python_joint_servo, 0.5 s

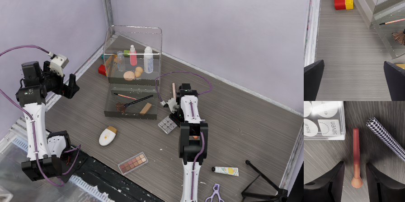R joints 29 134 110 -65 -1 -46, 387 -110 13, 0 3 -100, 97 -25 0, 32. L joints 42 41 63 -59 36 25, 194 365 275, 87 1 -50, 0 -100 -1, 89. Camera -231 -288 1215, 47 28 -84, 51 -86 0
right.servo_j([0.507, 2.344, 1.923, -1.136, -0.017, -0.797])
right.gripper.move(0.032)
left.servo_j([0.739, 0.720, 1.094, -1.029, 0.620, 0.437])
left.gripper.move(0.089)

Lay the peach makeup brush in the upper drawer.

right.servo_j([0.502, 2.332, 1.913, -1.132, -0.024, -0.809])
right.gripper.move(0.033)
